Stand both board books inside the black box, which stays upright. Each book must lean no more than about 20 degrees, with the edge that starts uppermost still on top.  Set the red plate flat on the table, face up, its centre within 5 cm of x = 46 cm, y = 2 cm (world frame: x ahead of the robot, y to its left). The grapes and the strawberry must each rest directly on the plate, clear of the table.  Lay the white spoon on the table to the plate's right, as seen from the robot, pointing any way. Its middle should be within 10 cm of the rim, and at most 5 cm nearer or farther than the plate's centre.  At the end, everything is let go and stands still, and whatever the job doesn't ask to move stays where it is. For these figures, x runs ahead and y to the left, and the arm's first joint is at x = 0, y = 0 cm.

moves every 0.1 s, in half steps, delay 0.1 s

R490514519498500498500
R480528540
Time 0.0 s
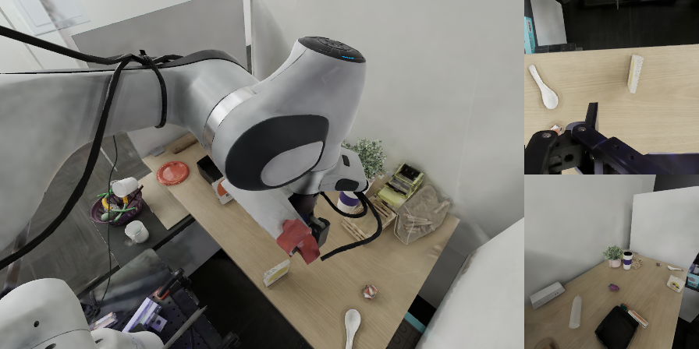C551 R509616304492599491435502576088e413534246

R469542559497500494500
R464552572497502492500
R461558576497502490500
R461558574497502490500
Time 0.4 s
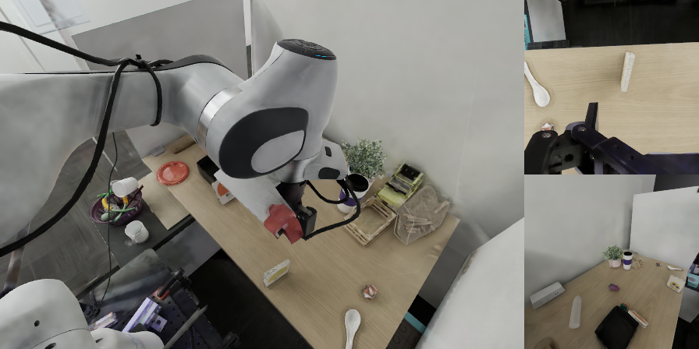C551 R504622313495599488434505575088e414534248

R460558572497504492500
R462556570497504492500
R464556570497504492500
R464556570497502490500
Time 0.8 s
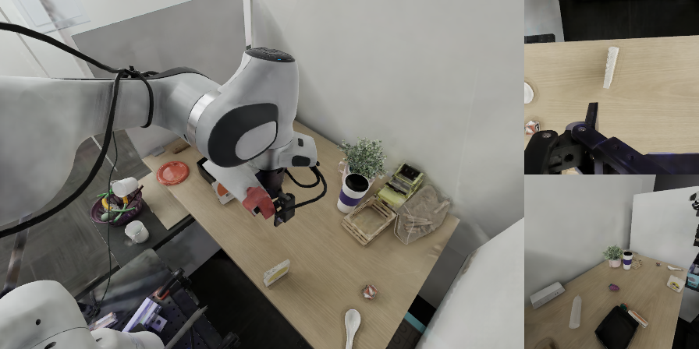C551 R498629324498599486435509575088e416533252

R464556570495502490500
R466556569495502490500
R468556569495502490500
R470556569495502488500
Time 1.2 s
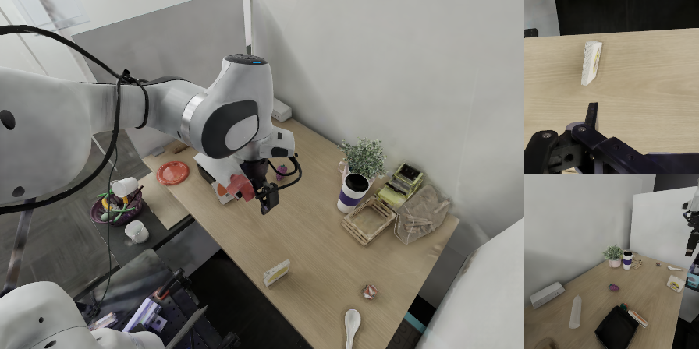C551 R492636334500599485435512575088e418533257

R472556569495502488500
R472554569495502488500
R473552573495502490500
R475550575495502490500
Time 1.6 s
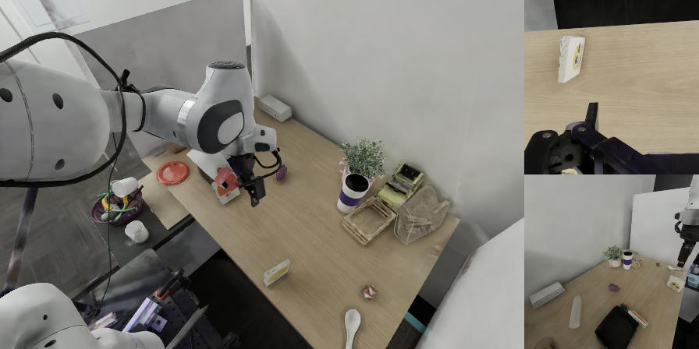C551 R485646346505598482436517575088e422534264

R477548578495502490500
R477550580495502490500
R477550580495502490500
R475552583495502490500
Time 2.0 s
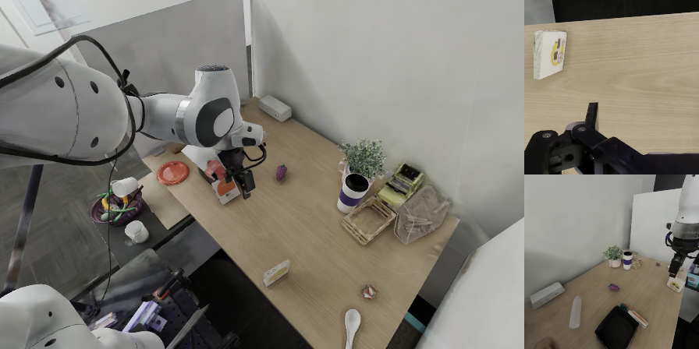C551 R480652355508598480437520575088e426535271

R475552583495502488500
R476552585495502488500
R476552585495502490500
R476554585495502490500
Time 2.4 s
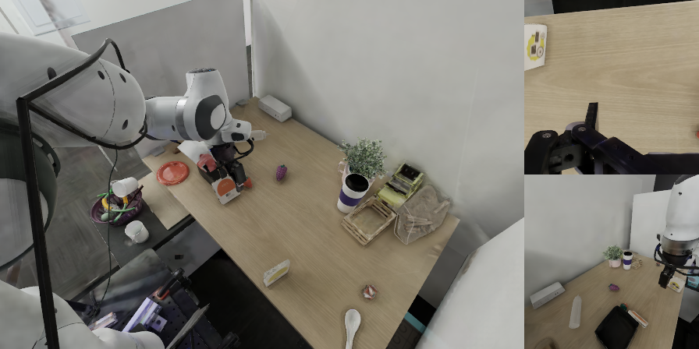C551 R474660367512597477438526574088e431539282

R476554585495502490500
R475554583493502489500
R473554583493502489500
R473552581491502487500
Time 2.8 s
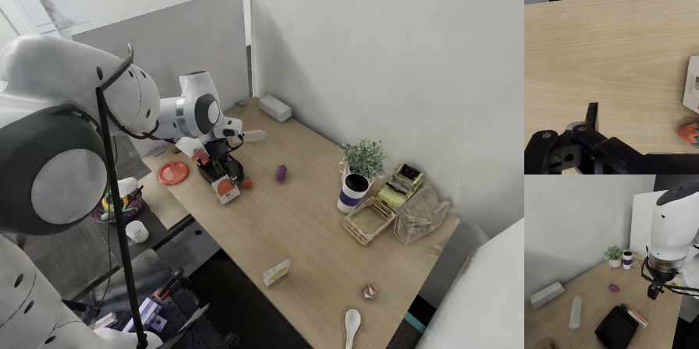C551 R469669379516596476439529574088e434545293

R473552577489502487500
R475550575489504487500
R485536556491504489500
R490532549493504491500
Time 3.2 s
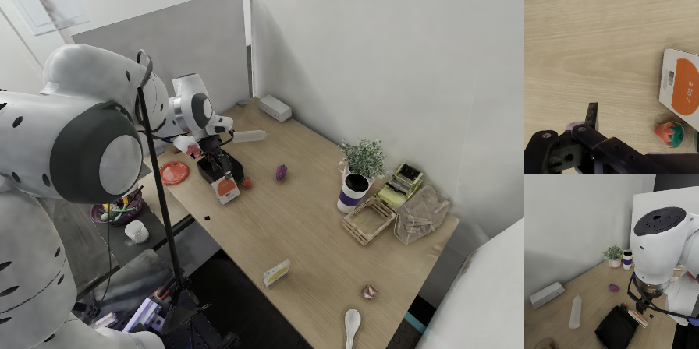C551 R463676389521594473440534573088e435552303

R494526543493502493500
R496522541495502494500
R497518532495502494500
R500520524495502494500
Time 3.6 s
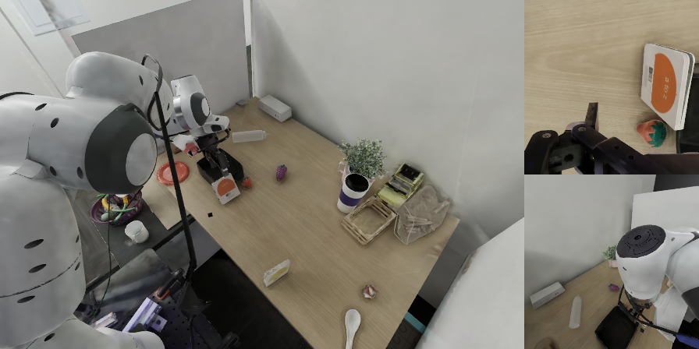C551 R460681395521594473441535573088e436557310

R503518516493502495500
R507518511493502495500
R507516509495502494500
R509516507495502494500
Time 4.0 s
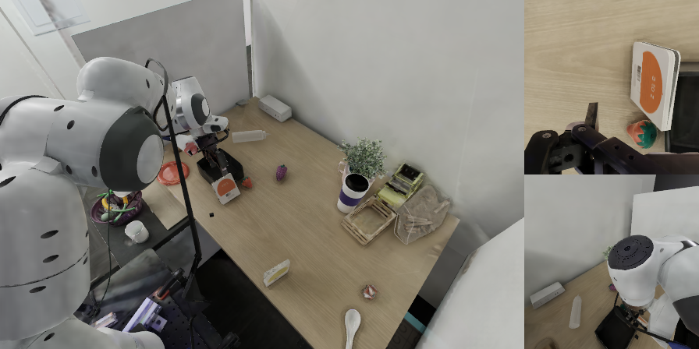C551 R459684398521594472441535572088e436561313

R507514507495502494500
R507514507495502494500
R507510505495502494500
R508504501495502494500
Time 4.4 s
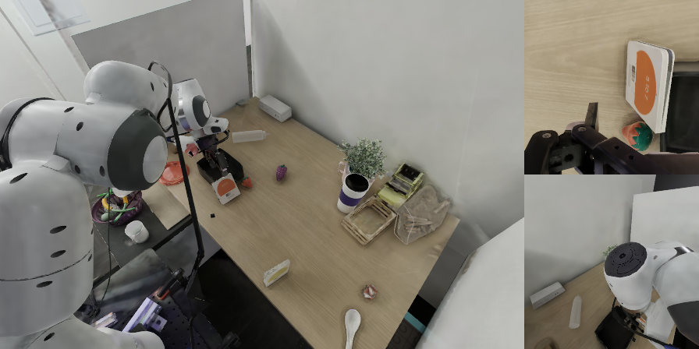C551 R459687399521594472441535573088e436563314

R510500499495502494500
R512496497495502492500
R512496495495502492500
R510496495495502494500
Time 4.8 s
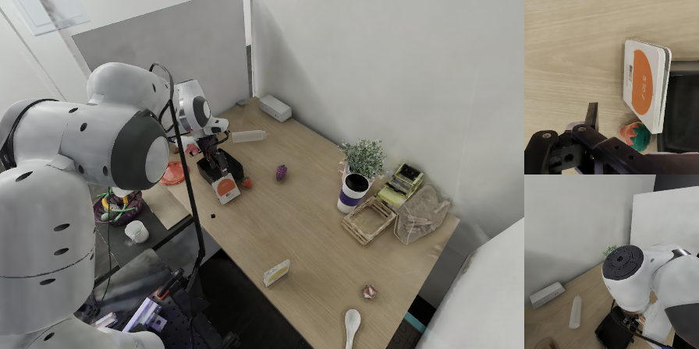C551 R459687400522593471441536573088e436564315

R506496497
R504498500
hold
hold
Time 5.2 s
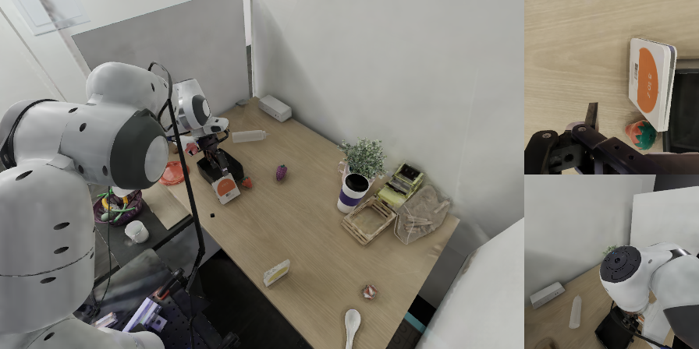C551 R460686399523592470443538572088e436564316

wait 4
R503516494502498500500
R505534488
R508552481
R510566479
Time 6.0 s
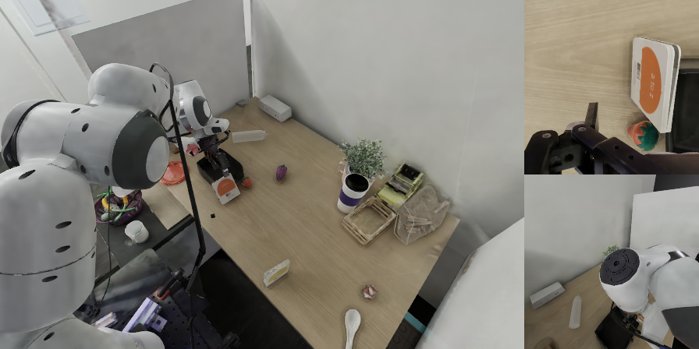C551 R461688399524592469443539572088e436565316

R507552485
R503534490
R500516496506498501485
R496504498506498501485
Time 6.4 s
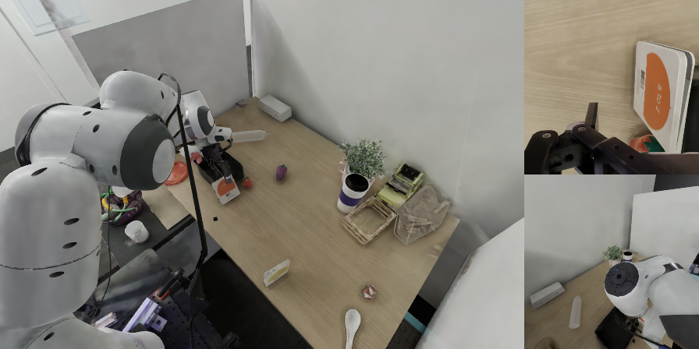C551 R462695396524592468443540571086e437567318

R496502500506498501470
R496502498506498501479
R498502496504498502464
R499500492502500502471
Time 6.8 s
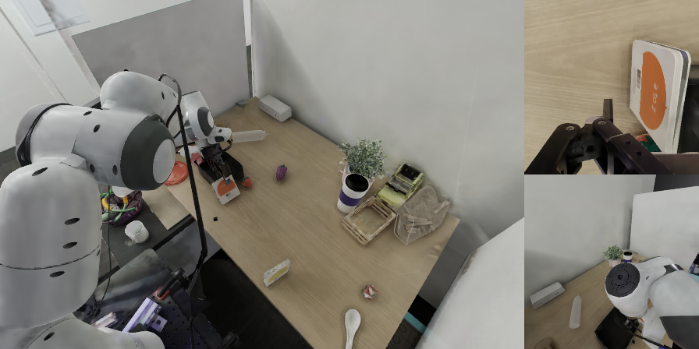C551 R462696397524592470442539572057e437567318

R501496492502500500460
R501494494502500500460
R502492496500500500462
R502494498500500500472
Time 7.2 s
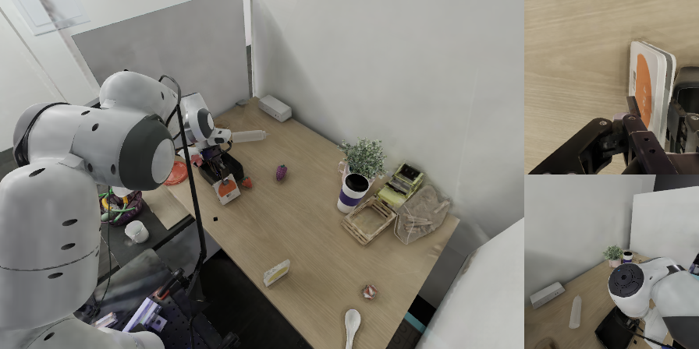C551 R462696396524593470442538572019e437567317

R500498500500500500481
R500502500500500500486
R498480502507500507486
R498460502515500513486
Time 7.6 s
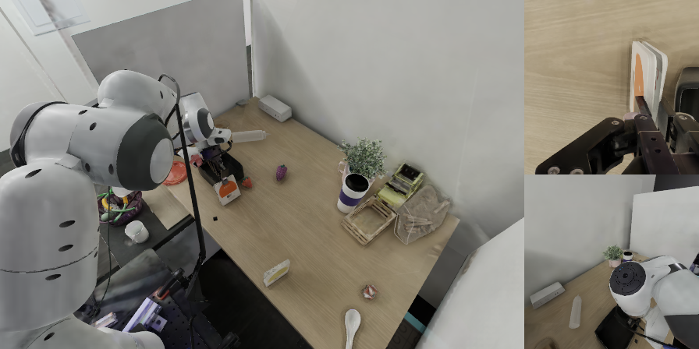C551 R462696396524593471442537572014e438565315

R498434500522500520490
R495418494526500526490
R493408491529498528490
R491408489529498529490
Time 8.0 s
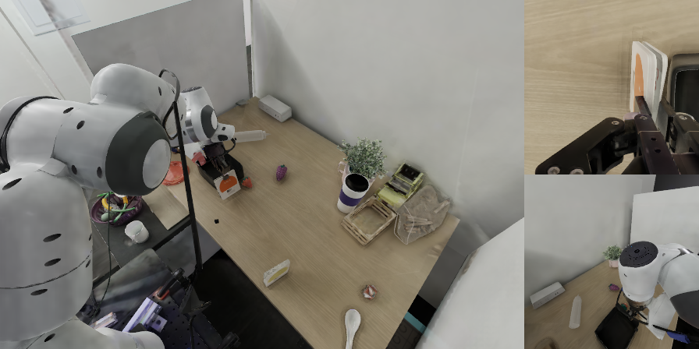C551 R463687398515597483440523577014e439558309

R487410487529498529490
R485412489529496528490
R487438491520496520490
R487462493511496513490
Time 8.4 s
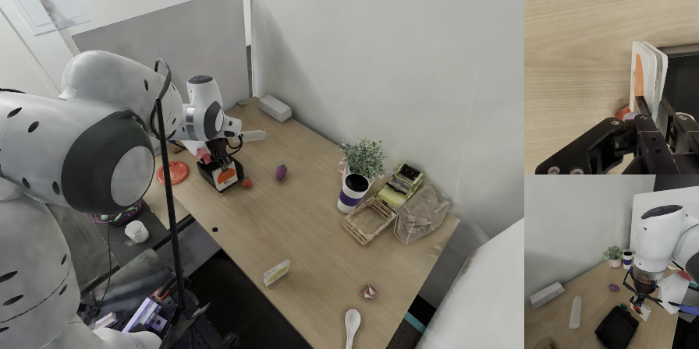C551 R464674396503600497438505579014e440550298

R484484497507498507490
R482496506505498508490
R483500510503498508490
R489496511503498506490
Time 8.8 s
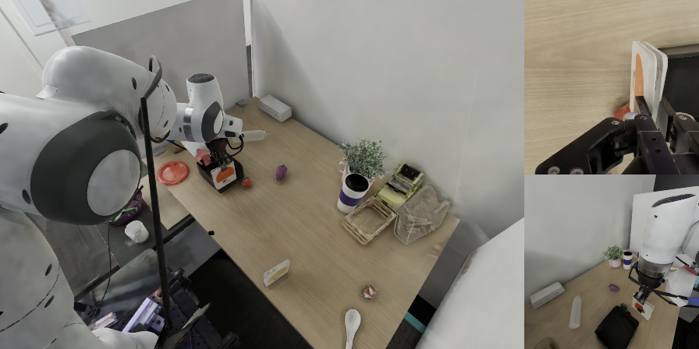C551 R463673395502600499438502578014e439547295

R493494511
R497496508
R501496506
R503496506
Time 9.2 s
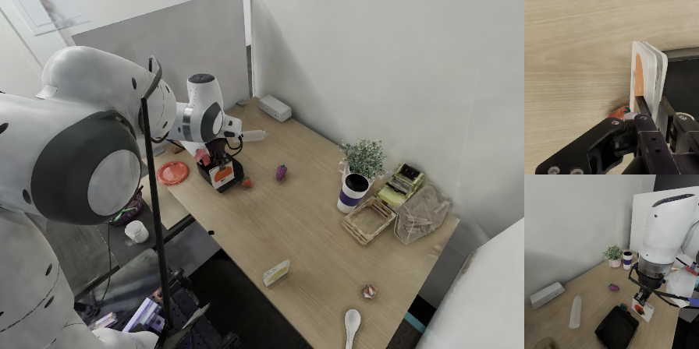C551 R461673396500600500437500578014e439547295

R503496506
R500498504
hold
hold
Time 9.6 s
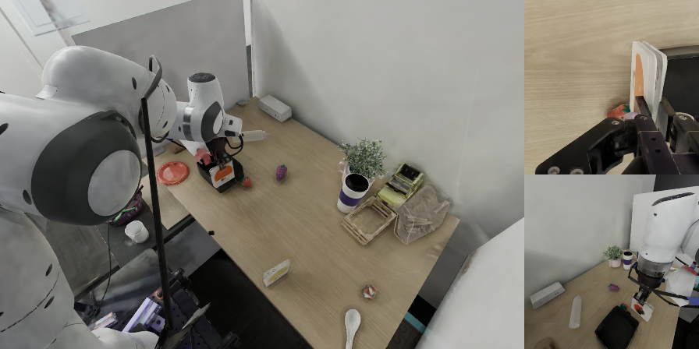C551 R462672396500600500437500578014e439547295

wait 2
R502494526503496506490
R503488550509492509490
R503486578515486515490
R507492594520482520490
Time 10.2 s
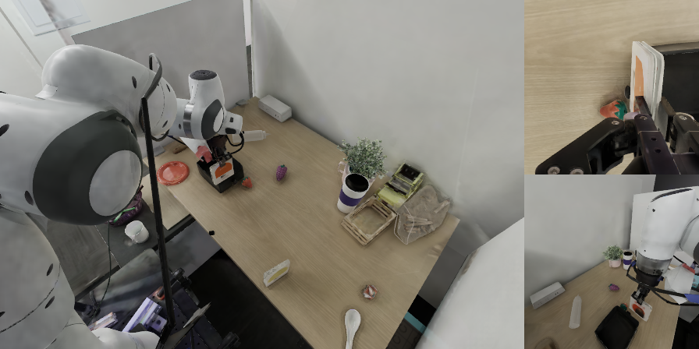C551 R462669401497600504435495576014e440548296

R506520588518484520490
R509548579518486518490
R509582553513490513490
R507598533509494509490
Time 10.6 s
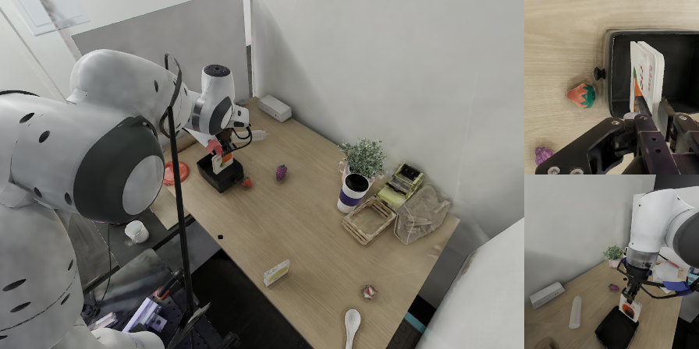C551 R463671411488599512430483569014e445552299

R504582520505496506490
R505572512
R507558509
R511552505
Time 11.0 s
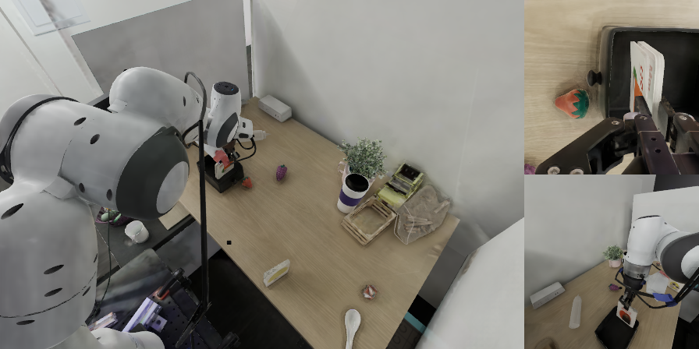C551 R463682412485598513430480568014e449557303

R512550503
R512540503
R514536501
R516530499
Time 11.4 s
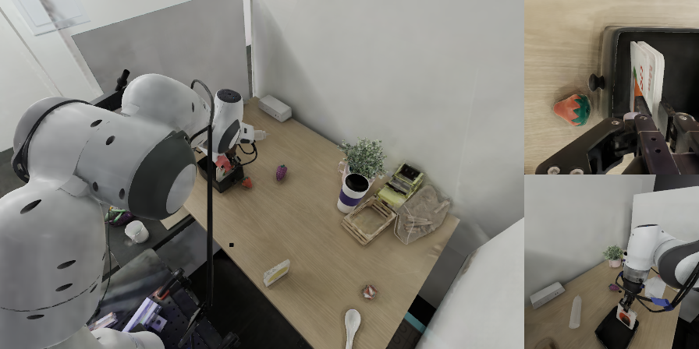C551 R463686411485598513430480568014e450560305

R518530496
R518530494
R517532492
R515532491
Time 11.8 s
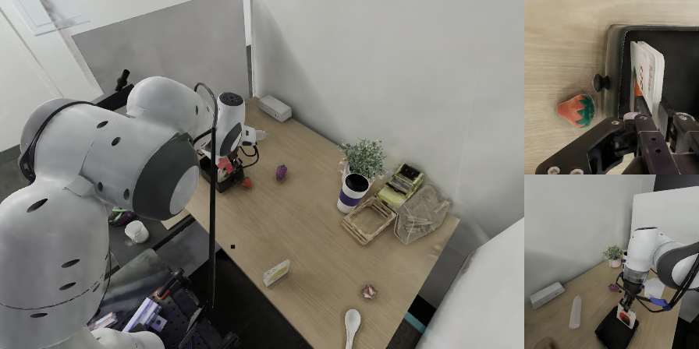C551 R465688411484598513430479568014e451560305

R513528493
R509524493
R508520495
R506518495
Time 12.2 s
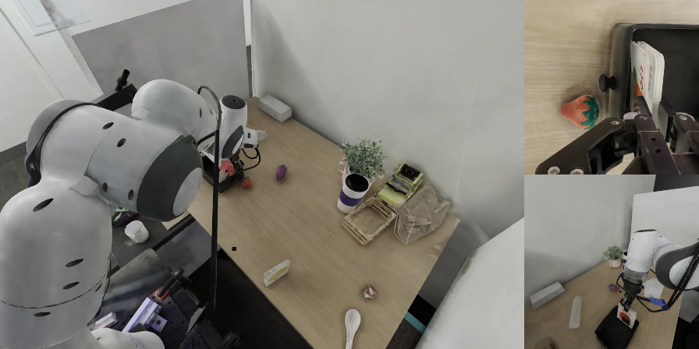C551 R466690410484598514430479568014e452561305

R506516495
R506516495
R506516495
R504512496
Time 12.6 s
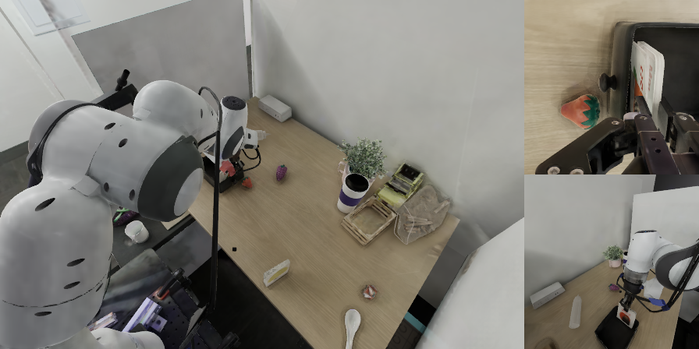C551 R466691410485598514430479568014e452562306

R500508496
hold
hold
hold
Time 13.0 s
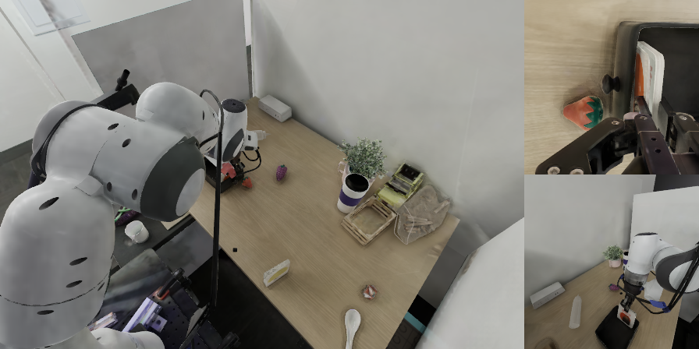C551 R466692410485598514429480567014e453562306

hold
R500496500
R502496500
R502496500
R502496500
R500496500
R500496500
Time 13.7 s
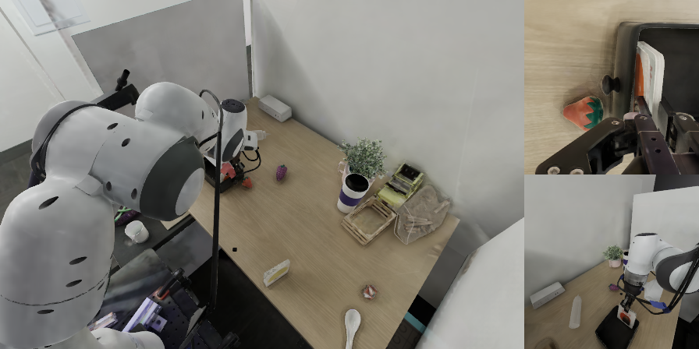C551 R466693410486598514429480568014e452562306

R500496500500500500532
R500494500500500500532
R500496500500500500532
R500498498500500500523
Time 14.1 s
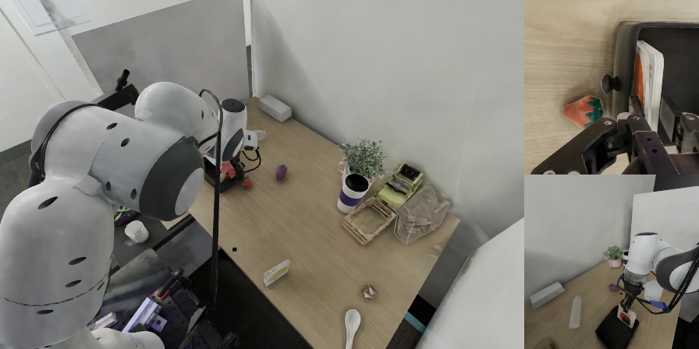C551 R466692410486598514429480568032e452562306

R498500498500500500514
R498502496498500500505
R501478494
R505452489
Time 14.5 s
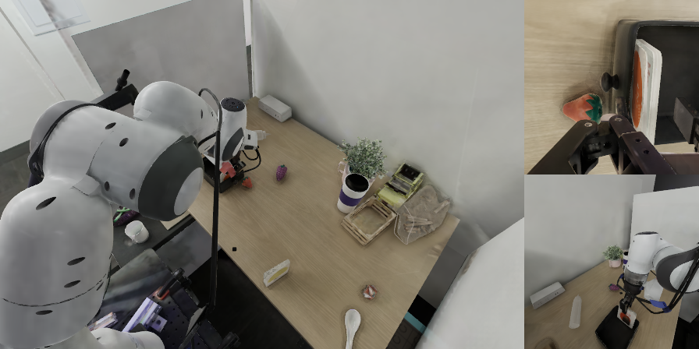C551 R466691410486598514429480568046e452561305

R515438470496502502500
R522432450494504503500
R529448423494504505500
R530464407495502507500
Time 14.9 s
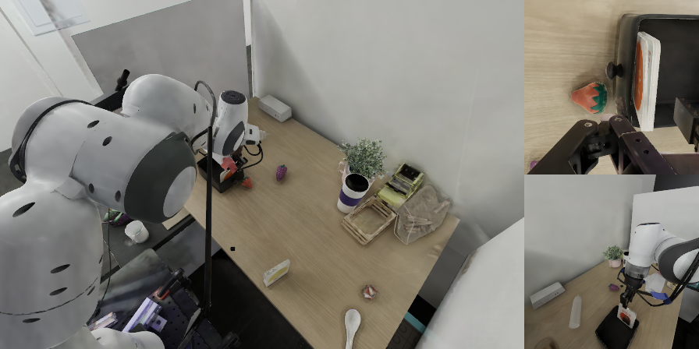C551 R471683407489598514430482569046e451557302

R529480397491502509500
R526488393489502509500
R525490397489504509510
R523490399489504509510
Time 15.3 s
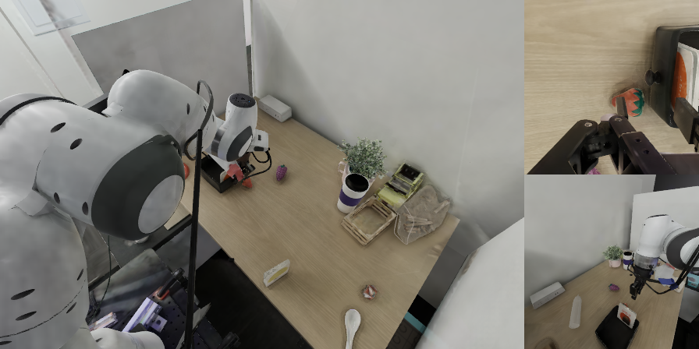C551 R478681393488599510433485573048e450552295

R523490401489504509508
R525490401489504509500
R527492403491504509500
R527492403491504509500
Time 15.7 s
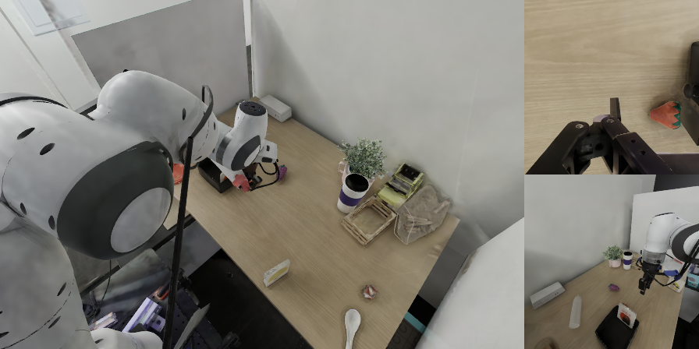C551 R484681380487599504436488576056e449548290

R527492405491502509500
R527492405493502509500
R528490407493502509500
R526492407495502509500
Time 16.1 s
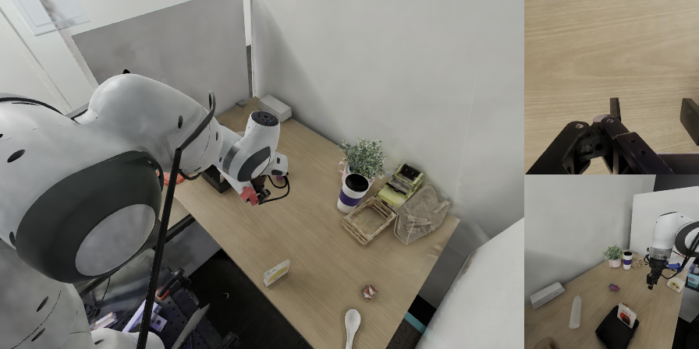C551 R490682368486599500439491579056e449546286

R526492409495502509500
R526492409495502509500
R526492411493502511500
R526492411493502511500
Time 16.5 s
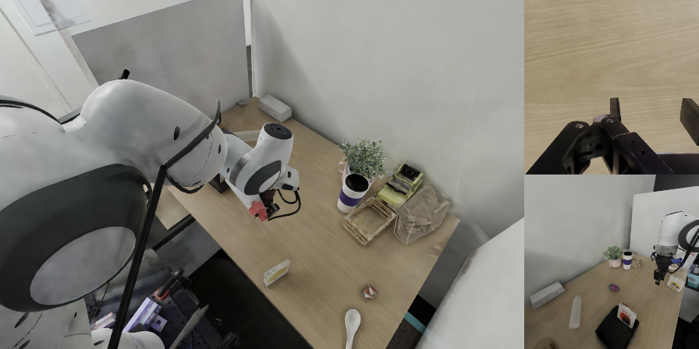C551 R497682352484599496442494581056e448544281

R526492413493502509500
R528492413493502509500
R528492413493502509500
R530494413491502507500
